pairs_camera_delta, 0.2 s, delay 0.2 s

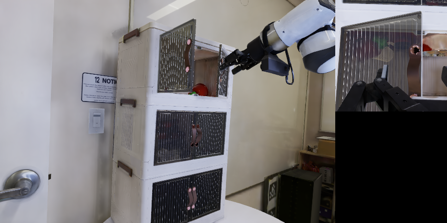R 225 -156 783, -56 37 74, -80 -1 -60, 76. Camera 540, 5 -100 -3

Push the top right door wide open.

position x=+3 y=-2 z=-3 rotation rx=+0.0 ry=+0.0 rz=+0.3 grip=+1
